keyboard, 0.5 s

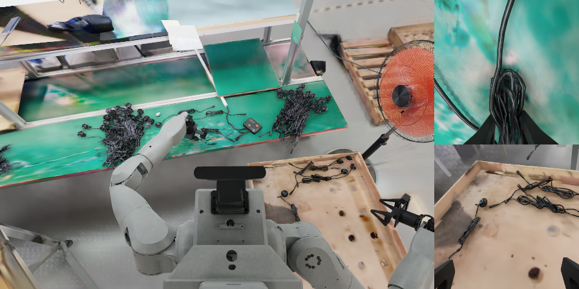R 702 1131 312, -65 49 59, 75 29 59, 89. L -186 1267 781, 4 99 10, -36 11 -93, 22. Camera 1286, -2 87 50, 100 3 0

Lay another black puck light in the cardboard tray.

L> a2 r43 s8 x22
